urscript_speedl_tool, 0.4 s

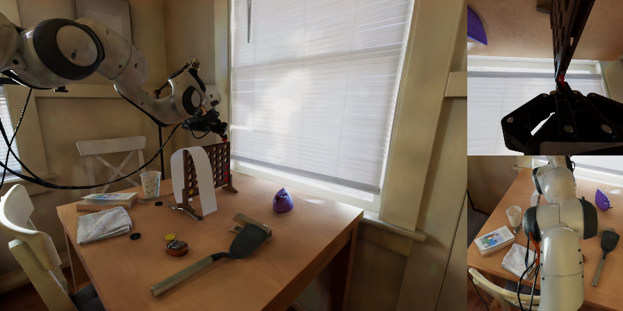R -44 153 1031, 46 72 52, -75 0 66, 6. Camera 429, 0 23 97, 100 0 0

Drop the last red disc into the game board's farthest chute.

speedl(in_tool([0.010, 0.000, 0.010, 0.00, 0.00, 0.00]), a=5)
rq_move(255)
